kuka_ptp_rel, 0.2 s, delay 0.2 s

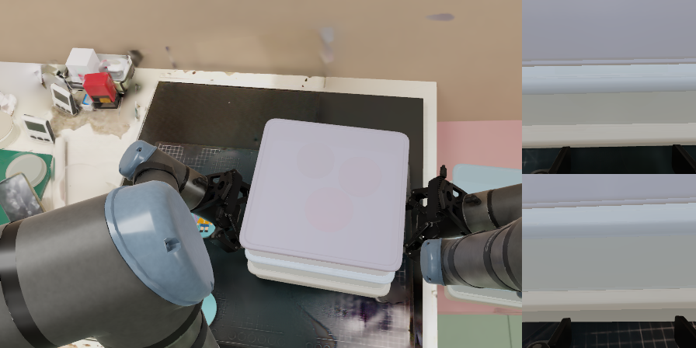R joints -89 -115 -136 -9 137 -77, 435 -180 26, 11 73 -67, 99 -15 0, 87. L joints -69 -106 -129 -59 55 127, 428 105 27, -10 -66 -75, -99 15 -1, 87. Camera 13 -7 987, 49 10 -86, 6 -99 -8

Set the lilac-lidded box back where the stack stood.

R: PTP_REL {A1 -0.57, A2 8.44, A3 3.01, A4 -12.88, A5 -3.02, A6 -1.58}
R: GRIP(87.6)
L: PTP_REL {A1 1.25, A2 4.63, A3 3.71, A4 -7.88, A5 1.31, A6 0.37}
L: GRIP(87.1)
